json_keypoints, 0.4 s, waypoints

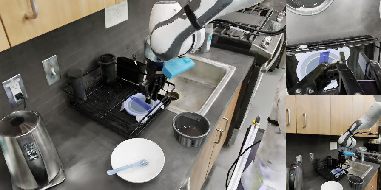R 438 -38 169, 5 13 -99, 20 97 13, 31. Camera 107 600 726, 40 -69 -60, -87 -50 0
{"arm": {"points": [432.2, -53.5, 287.5, 433.0, -63.0, 165.2, 443.0, -13.6, 172.0]}}

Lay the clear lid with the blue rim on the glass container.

{"arm": {"points": [521.9, -35.5, 252.2, 514.5, -60.5, 132.4, 526.5, -12.3, 131.9]}}
